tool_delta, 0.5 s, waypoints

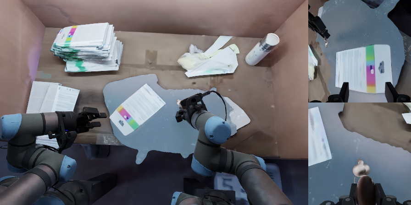R 118 871 202, -20 87 45, 92 1 40, 29. L -232 786 136, 71 69 16, -55 68 -49, 56. Camera 922, -2 97 26, 100 2 0

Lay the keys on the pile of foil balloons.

R470502507500500500471 L500500500500500500499
